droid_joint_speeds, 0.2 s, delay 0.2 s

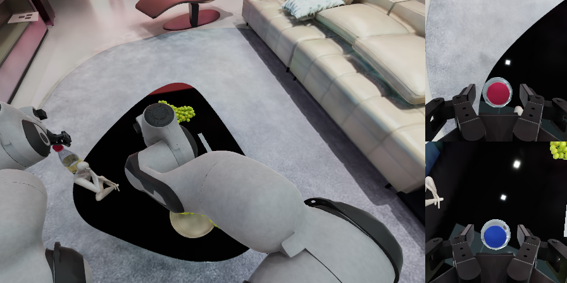R joints 23 28 -1 -96 1 149 -46, 715 37 228, 38 15 -91, 37 -93 0, 62. L joints -9 49 32 -67 -31 133 -32, 836 411 231, 40 8 -91, 20 -98 0, 62. Camera 217 -43 865, 60 -16 -78, -26 -97 0

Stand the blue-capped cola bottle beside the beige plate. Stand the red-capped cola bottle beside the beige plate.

[-0.01, -0.01, 0.01, -0.03, 0.01, 0.04, 0.00, 0.96, -0.03, -0.03, 0.01, -0.07, 0.00, 0.06, 0.01, 0.94]
